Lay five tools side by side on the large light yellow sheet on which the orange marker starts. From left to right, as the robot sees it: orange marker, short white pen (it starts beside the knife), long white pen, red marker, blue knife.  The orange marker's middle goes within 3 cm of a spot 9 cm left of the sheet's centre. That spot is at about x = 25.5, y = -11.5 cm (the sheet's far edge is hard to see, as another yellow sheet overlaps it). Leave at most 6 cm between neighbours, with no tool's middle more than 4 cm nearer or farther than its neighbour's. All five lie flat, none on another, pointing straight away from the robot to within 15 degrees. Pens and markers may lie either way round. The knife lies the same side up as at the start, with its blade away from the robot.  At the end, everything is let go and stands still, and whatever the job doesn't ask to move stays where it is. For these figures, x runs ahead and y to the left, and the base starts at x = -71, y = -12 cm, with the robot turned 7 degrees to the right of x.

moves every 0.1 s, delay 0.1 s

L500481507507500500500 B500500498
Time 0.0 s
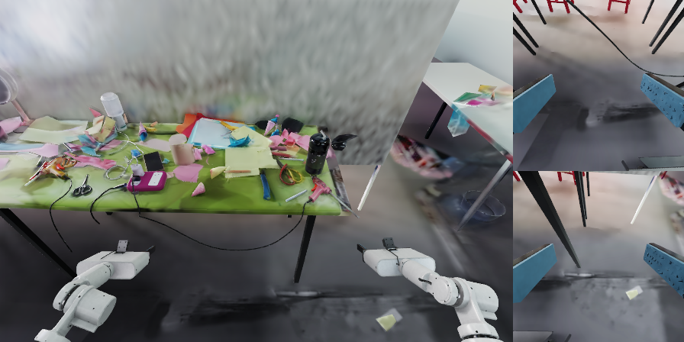C541 R602693368500567575600497503094e606641239 L395694367501567575600501498094e389642237 E500541

R499497503 L499461513514500500500
R499497503 L499454515516500500500
R499497502 L500453516516500500500
R499497502 L500453516516500500500
R499498502 L499452516517500500500
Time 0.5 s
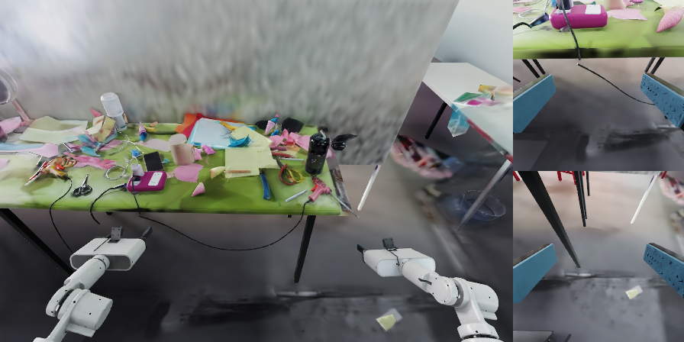C541 R602693368500567574600497503094e606641239 L395672374501545589600501498094e393642234 E500541

L499452516517500500500
L500452516516500500500
L500459513514500501500
L499467510512500501500
L499483506506500500500e500500503
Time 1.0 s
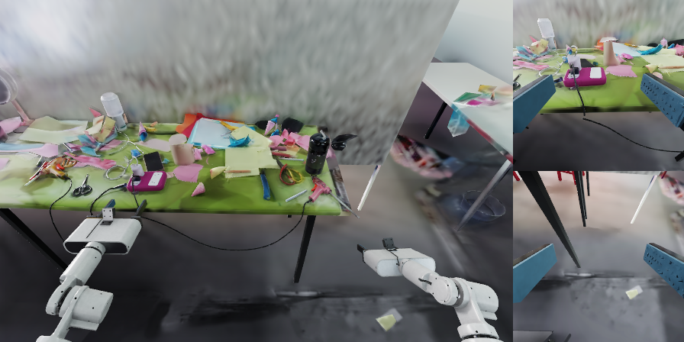C541 R602693368500567574600497503094e606641239 L395648382501517599600501498094e400642234 E500541

L499496501
hold
hold
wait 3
R495498502500499500500e501500502
R480494507500495501500e502499509
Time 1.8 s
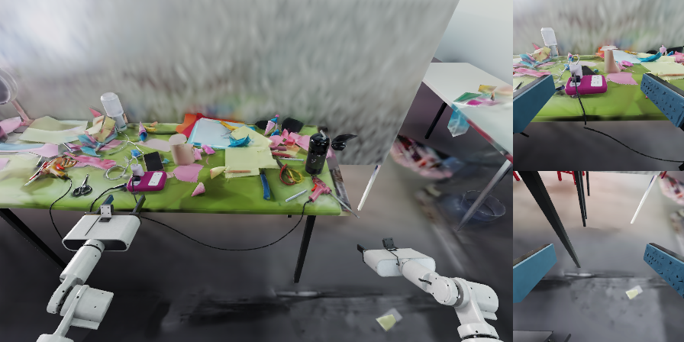C541 R602693368500567574600497503094e606641240 L395645383501514599600502499094e400642235 E500541

R461487514500490503500e504498517
R444480518500486504500e506496526
R431474517500481503500e508493533
R423470513499477502500e510489539
R421469505499475500500e513485544
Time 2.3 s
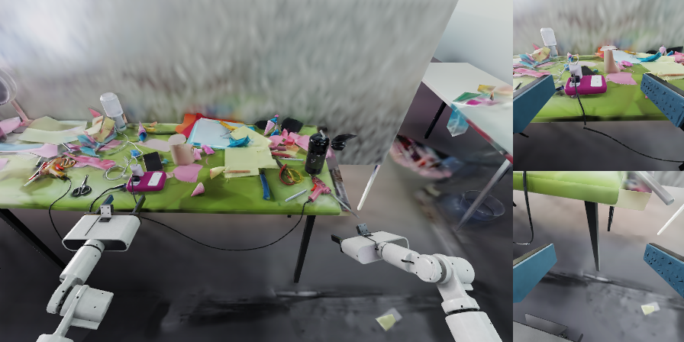C541 R573683375477567571596503529094e609638252 L395645383501514599600502499094e400642235 E500541

R423470494498473497500e515480546
R432474483497471494500e515475548
R446479474496470491500e517470548
R464487467495471487500e518465547
R484493463495472484500e519461544
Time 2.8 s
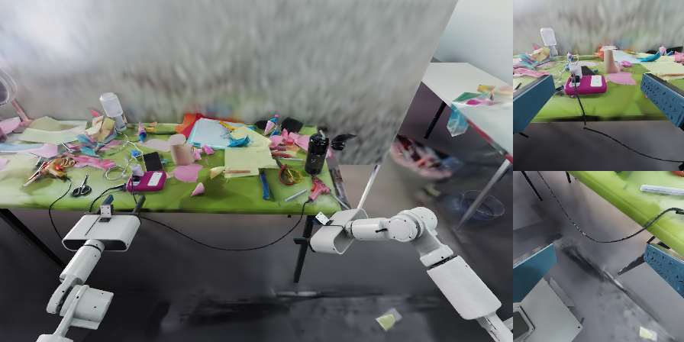C541 R537671366452575545567498574094e617626277 L395645383501514599600502499094e400642235 E500541

R505499463494475482500e520457540
R524502466493478480500e520455535
R539501470493481479500e519454530
R550499475493484479500e519454524
R557497479493487480500e518456519
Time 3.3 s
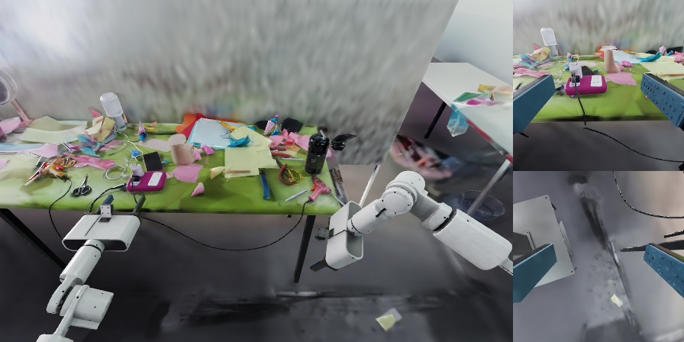C541 R546671347469594515527494596094e627603296 L395645383501514599600502499094e400642235 E500541

R558494484494491482500e517460514
R553492487495494485500e514465510
R545491490495496488500e511471507
R534492493496497491500e506479505
R519495497498499494500e503488502
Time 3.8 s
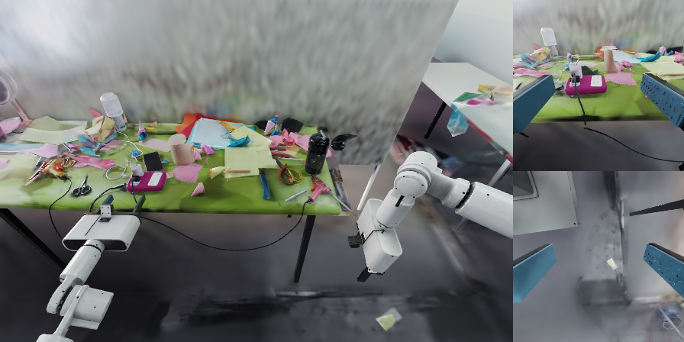C541 R574668338497600501512500599094e634585303 L395645383501514599600502499094e400642235 E500541

R506498499e500496501
hold
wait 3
B504503501
B508506502
B512508502
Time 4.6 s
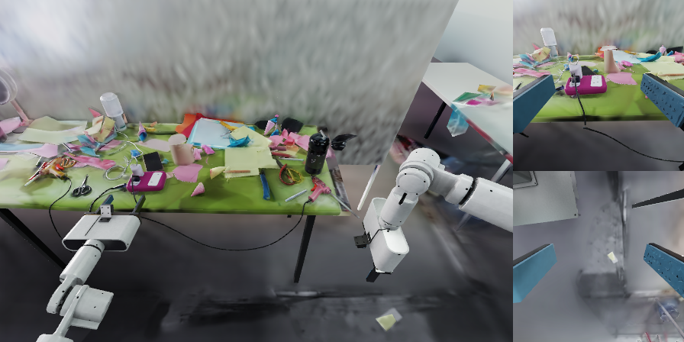C541 R578667338501600500511500599094e635582304 L394645383501514599600502499094e400642235 E500541

B515510503
B516510503
B516511503
B516511503
B516511503
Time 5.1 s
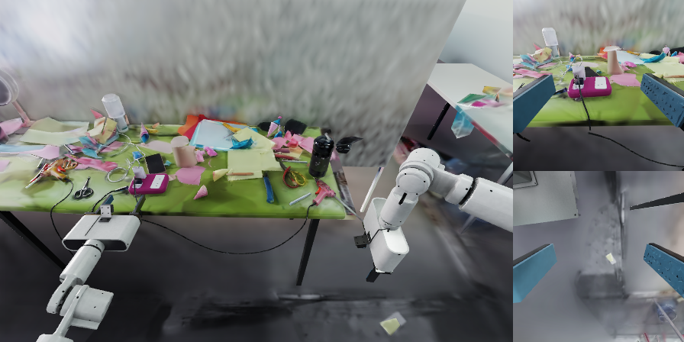C541 R579668340501600500510500599094e637583306 L396647384500514599600502500094e402643236 E500541

B516511503
B516511503
B516511503
B516510503
B516510503
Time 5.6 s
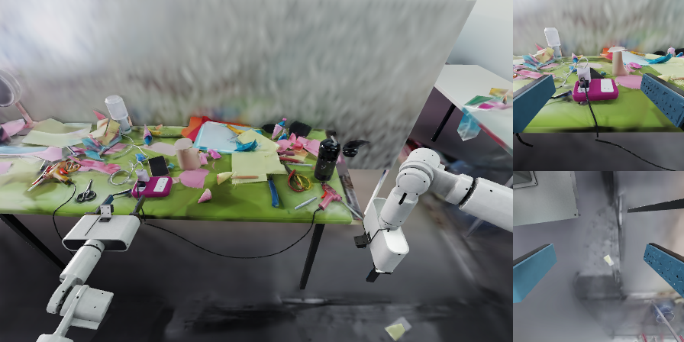C541 R580669340501600500511500599094e637584306 L396647385501514599600502499094e402644237 E500541

B516510503
B516511503
B516511504
B516511504
B516511503
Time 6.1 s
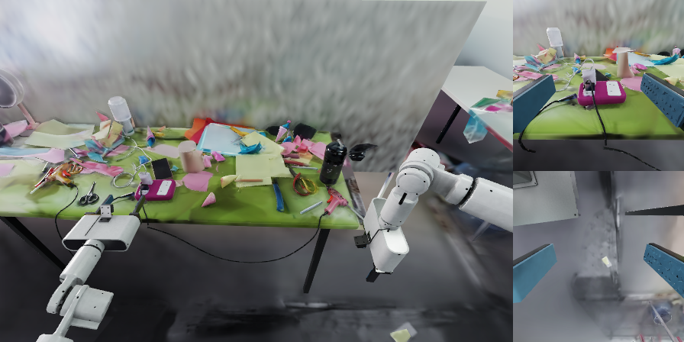C541 R580668340501600500510500599094e638583306 L396647384500514599600502500094e403643236 E500541

B516511503
B516511503
B516510503
B516510503
B516510503
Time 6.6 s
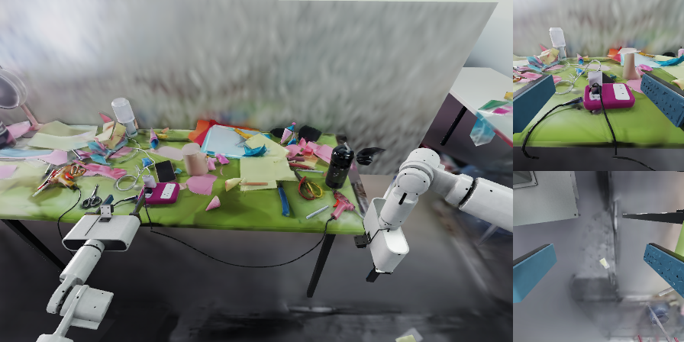C541 R584671343501600500510500599094e642586309 L401649387500514599600502500094e407646239 E500541

B516511503
B516511503
B516511504
B516511504
B516511503
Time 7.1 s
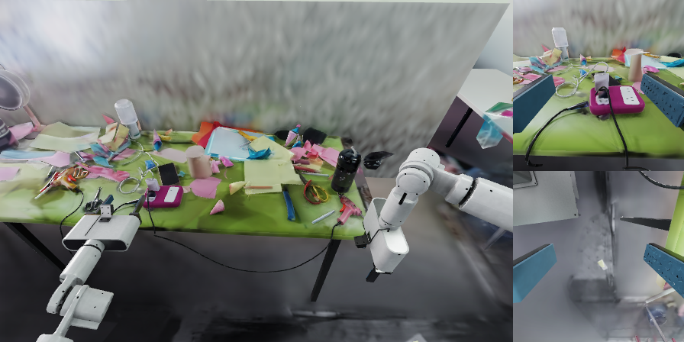C541 R580667340501600500511500599094e638581306 L397645385500514599600502499094e403641236 E500541

B516510503
B516510503
B516510503
B516511503
B516511503
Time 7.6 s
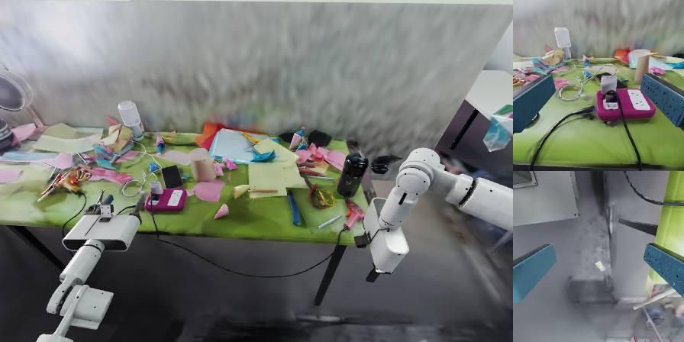C541 R579668338501600500511500599094e637583303 L396647384501514599600502499094e401643236 E500541

B516511503
B516511503
B516511504
B516511504
B516510503
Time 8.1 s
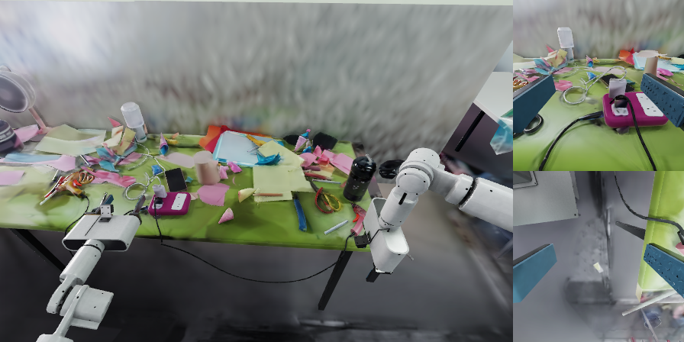C541 R578668339501600500511500599094e636583304 L395646384501514599600502499094e401643236 E500541

B516510503
B516510503
B516511503
B516511503
B516511503
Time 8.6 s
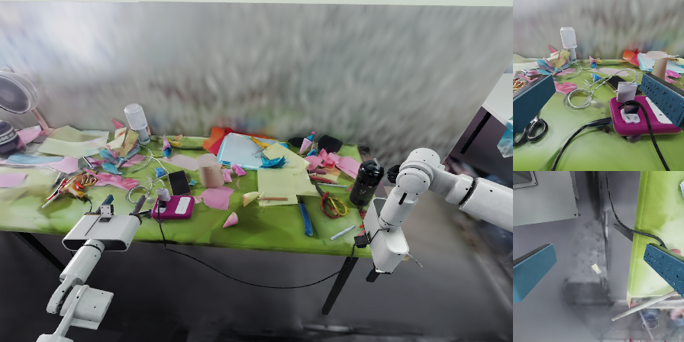C542 R578670337501600500512500599094e635585302 L395648383501514599600502498094e400645235 E500541

B516511503
B515511504
B515510503
B516510503
B516510503
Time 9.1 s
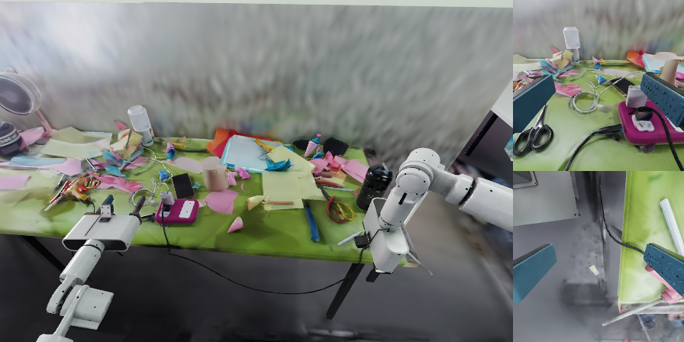C541 R581670343501600500511500599094e639585309 L398648388501514599600502499094e404645240 E500541

B516511503
B516511503
B516511504
B516511503
B516510503
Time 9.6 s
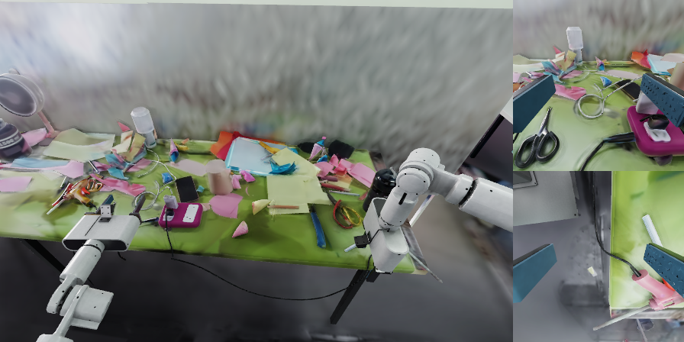C541 R580665340501600500511500599094e638580306 L397643385501514599600502499094e403640237 E500541

B516510503
B516510503
B516511503
B516511503
B516511504
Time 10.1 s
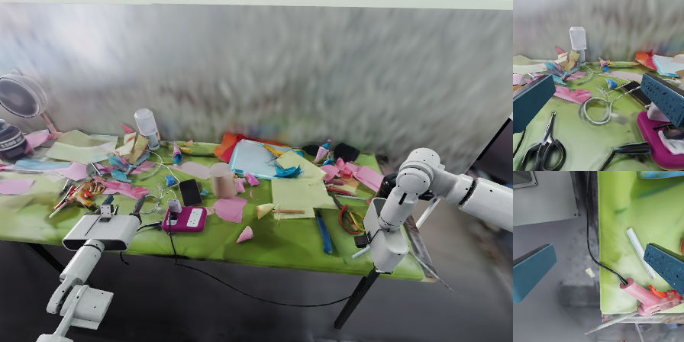C542 R578668338501600500511500599094e636583304 L395646383501514599600502499094e401643235 E500541

B516511504
B516511503
B516511503
B516510503
B516510503
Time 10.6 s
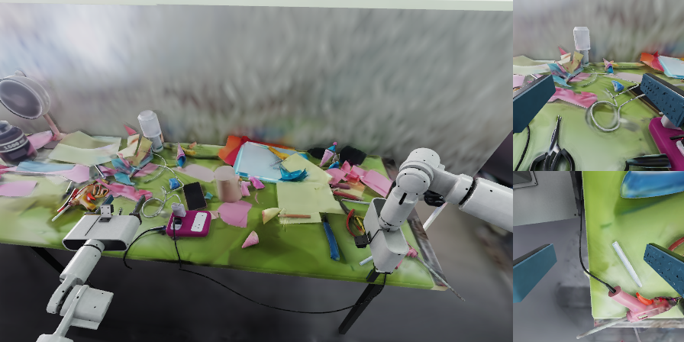C541 R577667340501600500510500599094e635581306 L394645384500514599600502500094e401641236 E500541

B516510503
B516511503
B516511504
B516511503
B516511503
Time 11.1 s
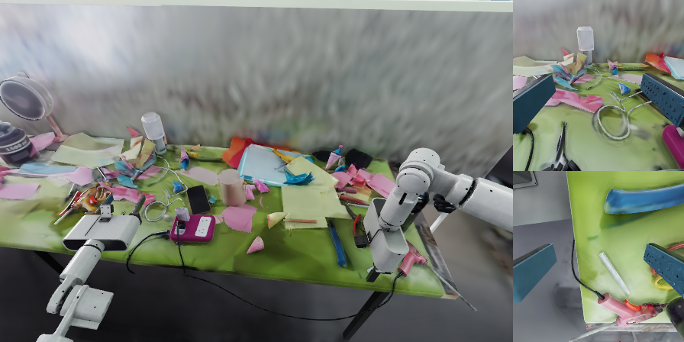C542 R581668338501600500511500599094e638583304 L397646383500514599600502499094e404643235 E500541

B516510503
B516510503
B516510504
B516511504
B516511503
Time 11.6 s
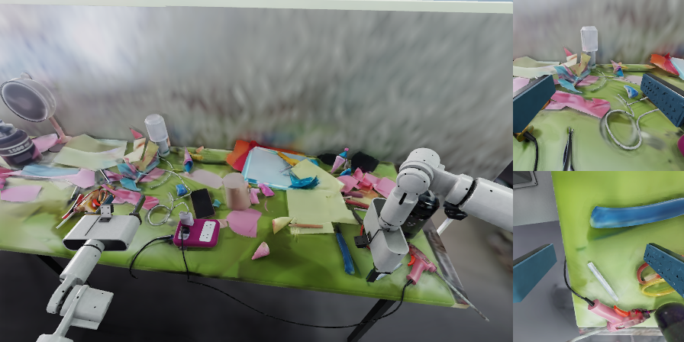C541 R581668340501600500511500599094e639583306 L398647384500514599600502499094e404643236 E500541

B516511503
B516511503
B516510503
B516510503
B516510503
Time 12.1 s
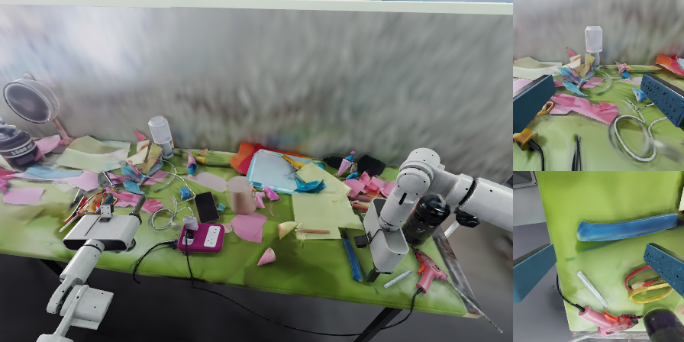C542 R577668337501600500511500599094e634583303 L394646383501514599600502499094e399643235 E500541

B516511503
B516511503
B516511503
B516511503
B516510503
